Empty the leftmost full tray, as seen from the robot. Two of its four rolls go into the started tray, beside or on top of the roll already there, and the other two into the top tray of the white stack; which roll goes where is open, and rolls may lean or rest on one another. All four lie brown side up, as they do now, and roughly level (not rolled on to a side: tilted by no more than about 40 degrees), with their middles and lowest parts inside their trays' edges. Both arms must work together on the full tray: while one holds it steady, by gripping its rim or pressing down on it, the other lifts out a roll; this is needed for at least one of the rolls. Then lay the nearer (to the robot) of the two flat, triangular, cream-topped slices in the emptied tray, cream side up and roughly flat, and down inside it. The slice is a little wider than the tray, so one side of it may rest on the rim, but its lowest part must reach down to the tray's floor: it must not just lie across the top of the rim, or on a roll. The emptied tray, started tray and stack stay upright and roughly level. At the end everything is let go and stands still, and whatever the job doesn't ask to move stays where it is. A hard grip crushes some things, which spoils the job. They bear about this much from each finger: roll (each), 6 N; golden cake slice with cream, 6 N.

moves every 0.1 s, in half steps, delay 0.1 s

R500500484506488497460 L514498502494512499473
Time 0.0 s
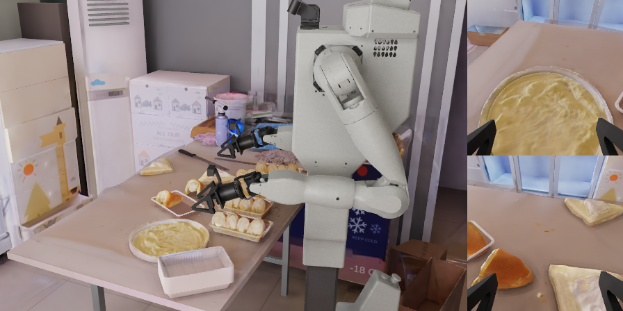C520 R484684766407535513514500599089e641672741 L468685640408537510512503599089e627672625

R500502468511478495460 L528500497487524496473
R500502452521466491460 L544500495479534495484
R501502462517472492460 L543506487479528493500
R501502458519468492469 L554504493475540491500
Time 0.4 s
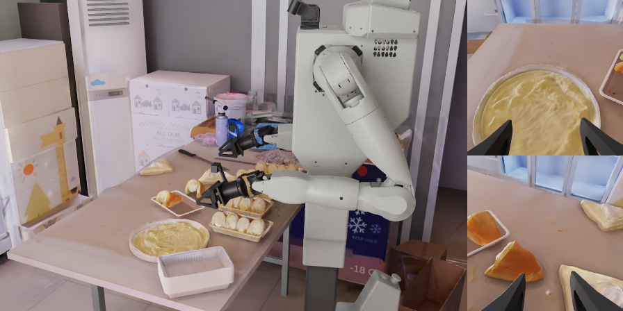C520 R484684757408539498494491599024e642671750 L474684642412540524531511594060e629669613

R500500468515474492484 L538504495483528494500
R501500458519466492500 L554500497475544493500e504444372
R498496466517472494500 L539504493481530494500
R497498446525458491500 L556502497473544493500e492434372
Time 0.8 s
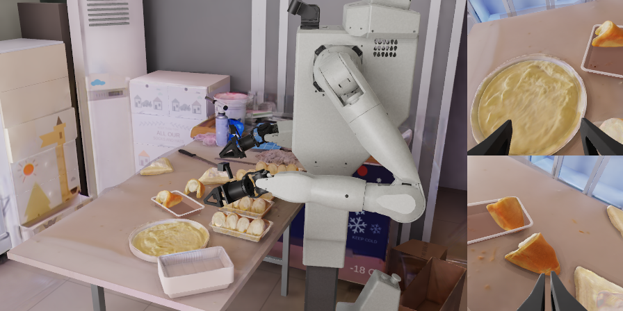C520 R485685749412544484474482595005e640670765 L482684643420547538551519584060e630662595

R499498430533448488500 L570498499467558490500
R499498411536434485500e411480656 L589498503460572489500e464390325
R497494412542430485500e381474662 L601496500454582488500e447372313
R498496405544424484500e351470660 L613496502450592484500e428358311
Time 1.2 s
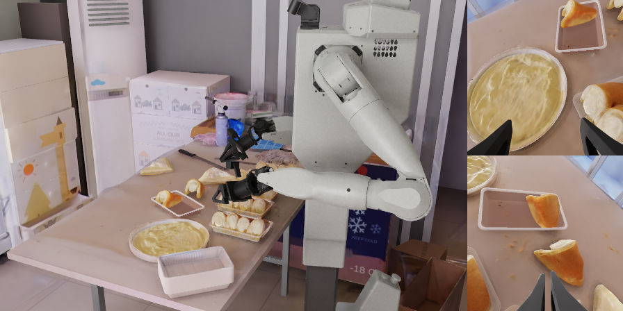C520 R486685735423555466445472579005e631668783 L491684644434556550572528564060e627651576

R500496399548418484500e323466651 L626496505445602483500e406346312
R500496399550414484500e297462634 L636494505441610481500e386340317
R499498393556408481500e270460613 L646494504437618480500e363334326
R502500385560400478500e241456593 L654492505433626478500e340332334
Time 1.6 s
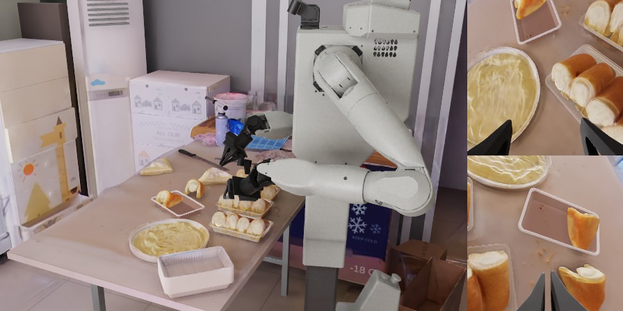C520 R487683720440564452422466552005e614666797 L502683646455568557589532532060e619639559

R503506377567392475500e212454570 L658496505431628478500e322338351
R506506366573382473500e183448543 L660500502431630478500e300342364
R506506356581370472500e155442513 L640522505437616482500e305372391
R507506346589360471500e127434482 L624542509443600483500e321412422
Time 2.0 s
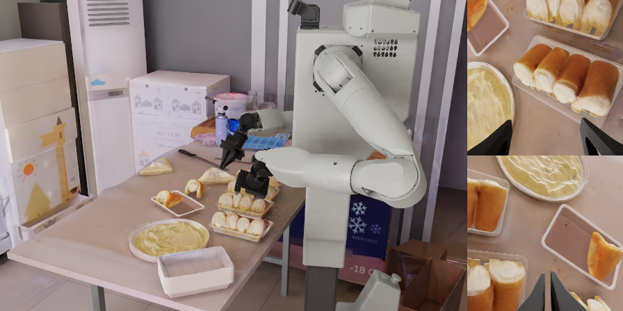C520 R488683708456571445410466528005e597665801 L515683649479580556595530493060e606628547

R507514346591356471500e120426459 L594554507454580490500e355452452
R507522346595350470500e113418435 L559558503465558494500e395486479
R505542362594360474500e142420428 L528550499476536499500e433506494
R503562381590368477500e172422426 L508540501486520500500e462518505
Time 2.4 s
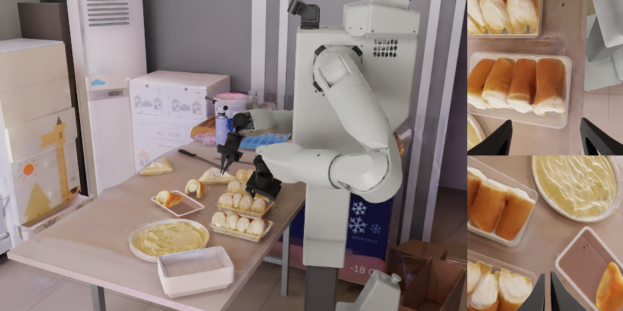C520 R489684697473578444405469502005e580665801 L527691652500589545589521459060e592624542

R500576403584384481500e209426431 L494522499494508501500
R495588428579398484500e248432437 L486504498
R492586451571414489500e286436446 L487498496
R486578469562428492500e321442456 L496502497
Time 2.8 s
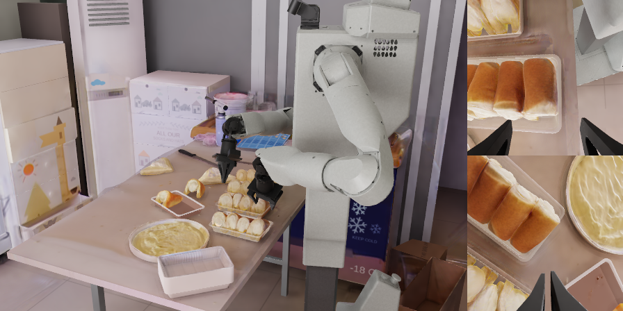C520 R491690686492586450407476472005e562662797 L528694652502591542587519455060e589625542

R482562486552444496500e356448463 L496502497
R477544497540460499500e392458473 L498502498
R474524501527476503500e425468481
R474504503513490504500e461482491
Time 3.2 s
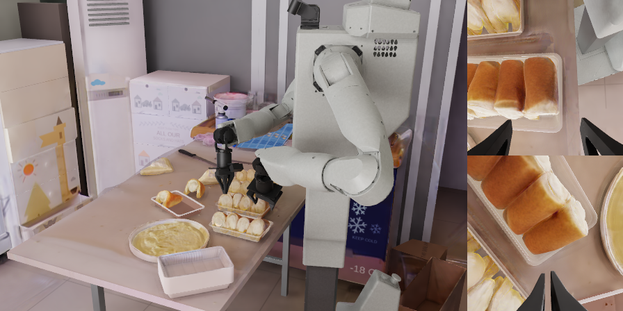C520 R492699684505595470416487447005e548658793 L528694652502591542587519455060e589625542

R480494502
R492500503
R494500503
R495502505
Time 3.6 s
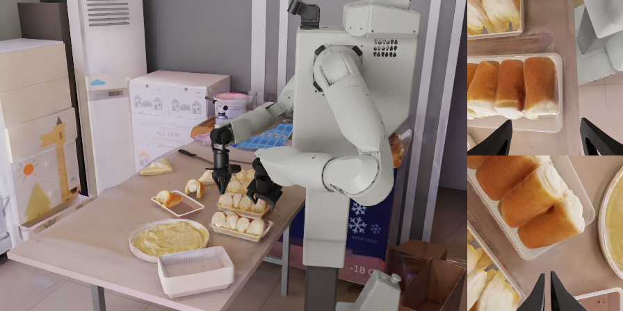C520 R490698684504595470417486446005e544656792 L528694652502591542587519455060e589626542

R494502503
R496500502
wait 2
R496524500 L500522514
R494546499500498500500 L498544529498498502500
R494566499 L493562541
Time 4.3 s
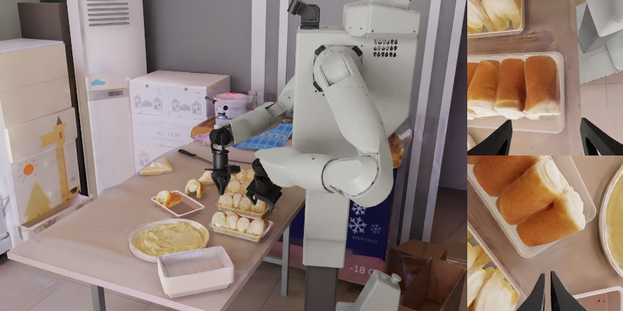C520 R487702685502596471417485446005e545657792 L527699654501591541587520454060e590630545

R505574493 L489566544502496502500
R507564493 L487554528
R505550495 L490542513
R503534496 L495532505
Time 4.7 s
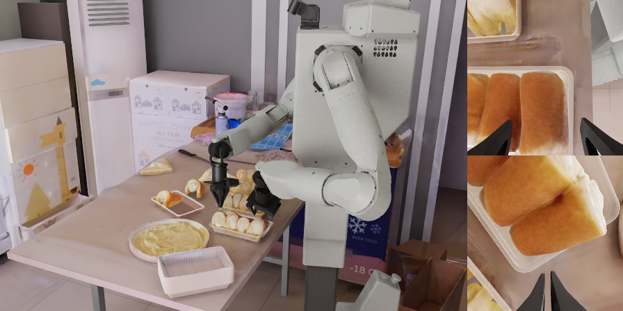C520 R488714685504596471417487445005e547659790 L528710660501591542588519456060e592640552

R501526496 L494530501
R501520496 L496524500
R501518496 L496516502
R503512496 L496508502500500500488
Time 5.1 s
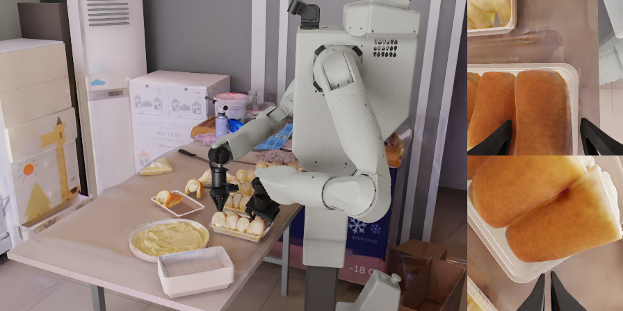C520 R487718685503596471417486446005e548660789 L526715659500591542588520456060e592642554

R505506495 L493502505500500500488
R503504496 L494500503500500500493
R503504496
R505504495
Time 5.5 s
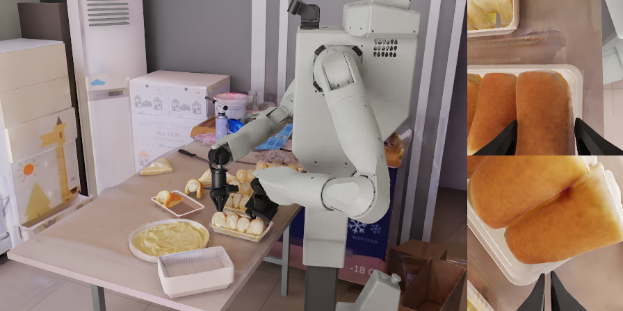C520 R487718685503596471417486446005e548660789 L525715660500591542588520456050e592643554

R503504496
R503504496
R503502496
R504502498
R504502498
R504502498
R504502498
R504502500 L500486500
R504502500 L500470500
R504502498 L502458502
R504502500 L502454500
R504502500 L502454500
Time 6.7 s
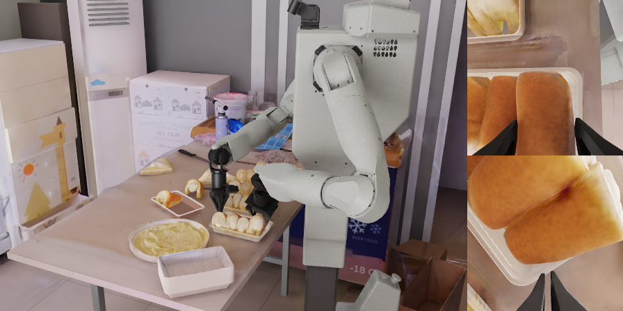C520 R487718684503595470417486446005e548661789 L525709660499591542587521456050e591642553

R504502500 L506456501
R504502500 L506456501
R504502500 L504458500
R500478500 L502460502
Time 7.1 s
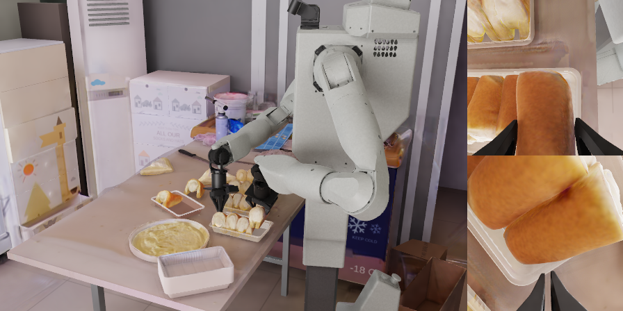C520 R487718684503595470417486446005e548660789 L525701660499591542587521456050e590639551

R498456500 L502460502
R491418505 L499462506
R478386505 L493464505
R465384527502502504540 L487468508500502500500
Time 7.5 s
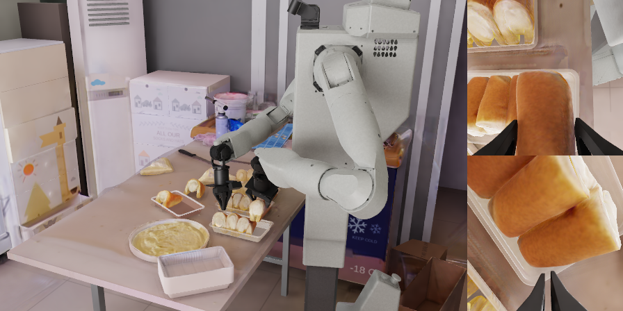C520 R490708683507595471418489444005e546658790 L525695661500591542587520456050e587638550

R461398543504504501540 L485470510
R465430579510506497540 L476468517500504500500
R465450605513508494540 L468466522500506500500
R461472638517510492540 L454470532502508502500
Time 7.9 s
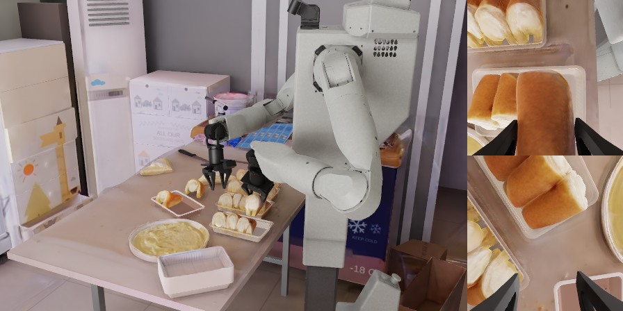C520 R485694695509597476416494445065e542651797 L521690662502591540586519453050e583641552

R472484596512508497524e492444562 L463480523502504504500
R469488605514508496508e490438564 L455484526502506504500
R462486632517510492500 L456490532500510500500
R466484599511508495500 L453490526500506502500
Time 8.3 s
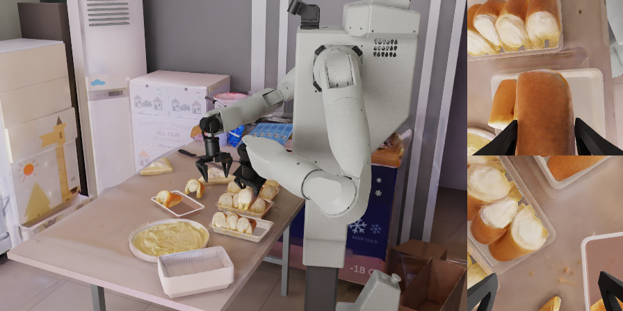C520 R483694714516597484415506448089e542642808 L515688667505592540584517449050e575647557

R460488614514512496500 L440488536502506504500
R465488627517510492500e497434555 L438492538502510500500
R465488654521510487500e497422561 L421492544502512502500
R448482680523514491500e501420560 L416488551502512504500
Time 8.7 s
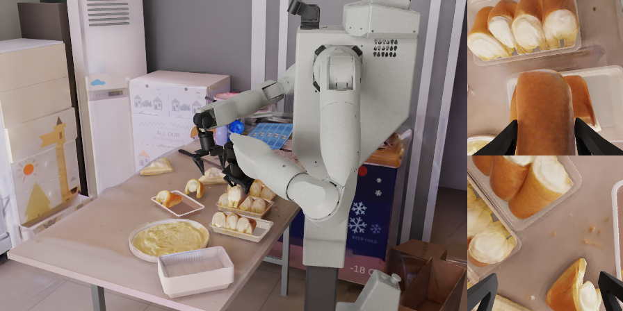C520 R479695736523597493413518453089e543634816 L503688673507591540581518444050e564654566

R442474681523516493500 L421488548502512504500
R455476657519512492500 L423488546502510502500e415508545
R465484637517510490500 L427490545502510502500e412498541
R473490610513508492500e491448523 L423490544500512502500e411496545
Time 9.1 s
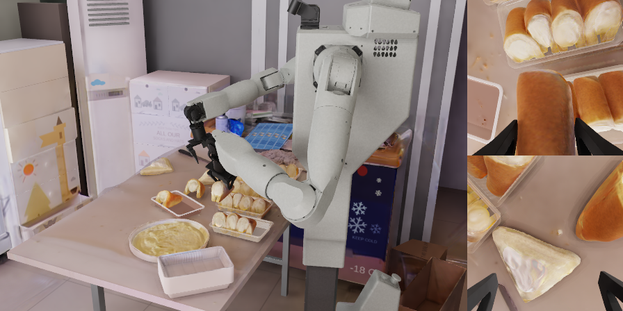C520 R470692768529595505411529464089e543623824 L490688682510591540576519438050e550658577

R477488592511508495500e487446522 L413488543500512502500e412496551
R473478576510506497500 L413484549502512502500
R463468563506506501500 L419484548502512502500
R473476542504504501500 L429490545502512502500
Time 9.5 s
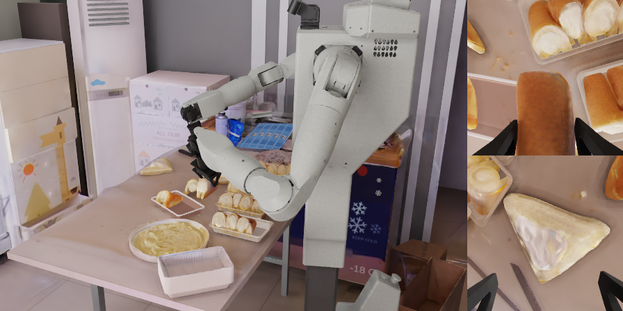C520 R468693782535593509412536469089e542617826 L474687690512591539571519432050e535657586

R487486528e489462509 L433490545500512502500e427478541
R494490515e487458512 L441494544500510500500e428470535
R487482512 L434490538500510500500e430470537
R475470509501502508500 L427496531500508502500
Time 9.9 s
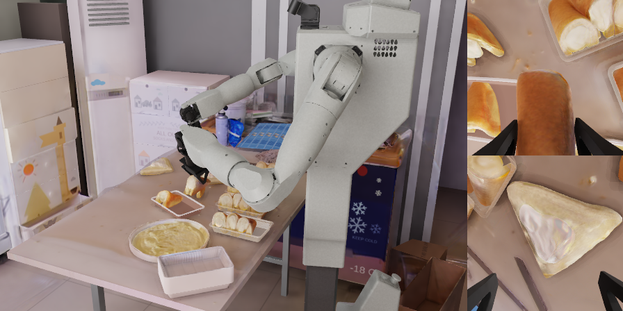C520 R470695785538592511413539470089e541614827 L464690697517592536565517426050e524655595

R481476506501502506500 L436500534502508504500
R490486503e491472505 L463514529502506502500
R496492502e489470505 L484520518e477484509
R492488503 L499520508e483482494
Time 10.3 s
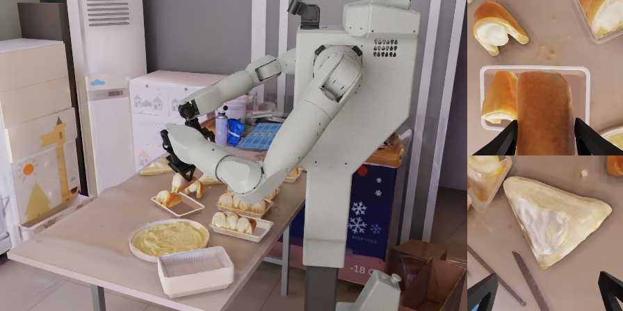C520 R469694785537592511413538470089e540611828 L455691703516591538562520424050e517652601

R488486501 L496510497
L487498492
R508508501 L491494495
R506506501
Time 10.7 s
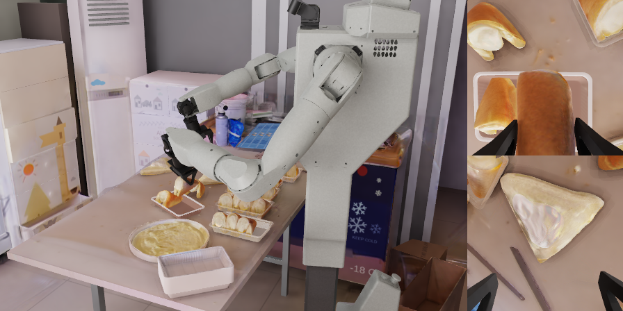C520 R466691786534593511411536471089e539609828 L455693703517591537562519424050e515651601

hold
hold
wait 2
L506514483
L512528470
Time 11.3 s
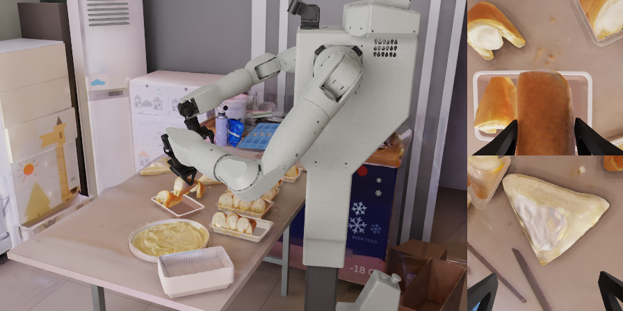C520 R467691786535593511412536471089e539609828 L455693703517591537562520424050e516651600

L514554466
L516576470
L510576485
L512570497
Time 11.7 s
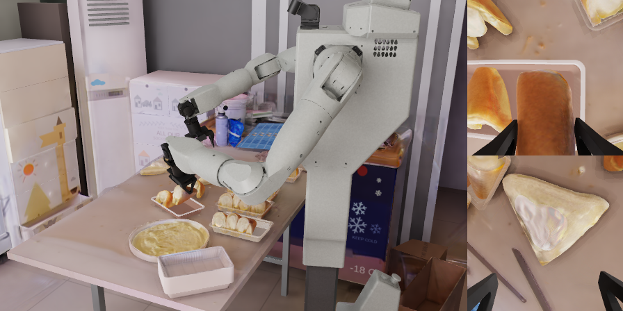C520 R467691786535593511412536471089e539609828 L455704697516591538562520425050e519653597

L508552503
L507540507
L505530505
L502522504
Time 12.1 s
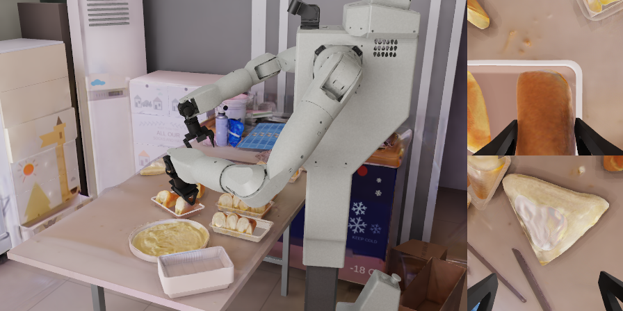C520 R467691786535593511412536471089e539609828 L456713697517591537562519424050e521655598

L504512501500500498510
L504508503500500498510
L504506503500500498507
L504504503
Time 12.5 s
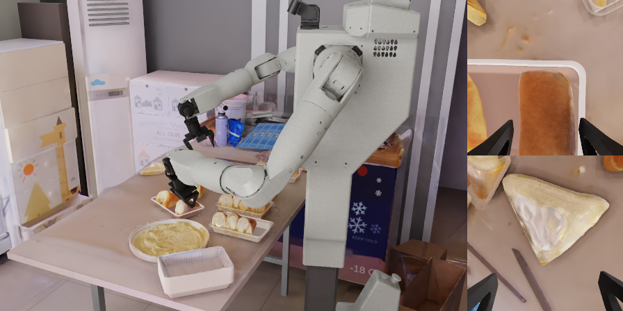C520 R467691786535593511412536471089e539609828 L456714697517591537562519424058e521655598

L504504501
L504504501
L504502501
L504502501
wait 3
L500474500
L500448500
L500410498
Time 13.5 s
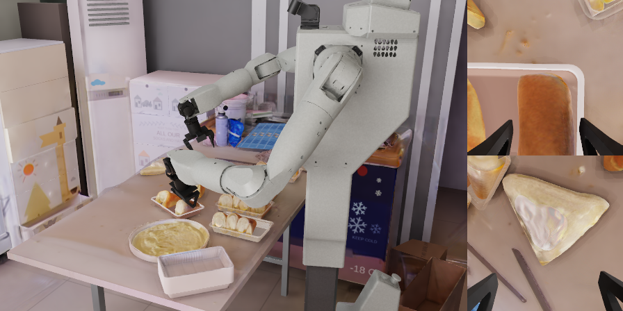C520 R467691786535593511412536471089e539609828 L458711698518591537562519424058e521654598

L495384493
L509392473500494504500
L529412458500490504500
L569456427498486500500
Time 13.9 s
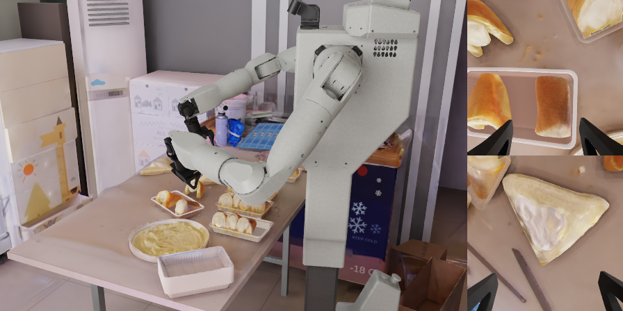C520 R467691786535593511412536471089e539609828 L459689696514591540564522427058e522650590

L597488405498482498500
L616506393498480496500e598464367
L612504393498478496500e599454373
L581498419498484498500e575458404
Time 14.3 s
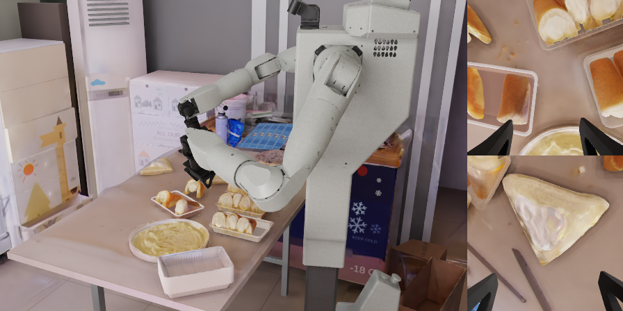C520 R467691786535593511412536471089e539609828 L477688681512591540572520434058e534646572

L579496420498484500500e577450408
L561500440498488498500
L565502438496488497500
L550500451498490500500
